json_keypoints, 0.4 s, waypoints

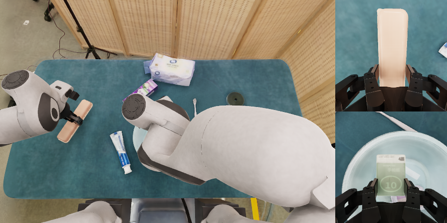R 371 4 116, 15 -21 -97, -82 -57 -1, 43. L 386 386 111, -1 0 -100, -39 -92 0, 47. Camera 144 -17 859, 36 1 -93, 3 -100 0
{"right": {"points": [352.7, 29.2, 231.7, 396.4, 22.3, 115.8, 344.8, -13.4, 115.4]}, "left": {"points": [386.5, 385.7, 230.9, 372.4, 354.6, 111.0, 399.0, 416.6, 110.8]}}

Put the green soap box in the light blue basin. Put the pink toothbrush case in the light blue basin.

{"right": {"points": [332.7, 18.1, 186.8, 363.5, 1.3, 71.5, 347.0, -13.7, 71.5]}, "left": {"points": [386.9, 386.1, 231.5, 380.8, 373.4, 111.5, 391.7, 398.2, 111.4]}}
